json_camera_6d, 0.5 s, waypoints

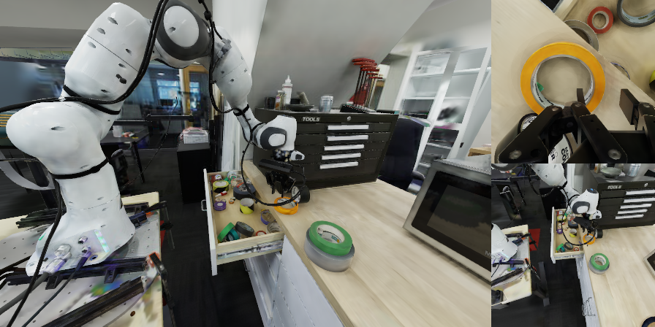R 150 137 767, -3 93 36, -81 -23 53, 39. Camera 457, 3 -93 -36
{"arm": {"position": [0.150, 0.137, 0.767], "rotation": [-0.579, 0.274, -0.768, -0.815, -0.231, 0.532], "gripper": 0.039}}

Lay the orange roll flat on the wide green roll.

{"arm": {"position": [0.150, 0.177, 0.782], "rotation": [-0.579, 0.273, -0.769, -0.815, -0.231, 0.531], "gripper": 0.040}}
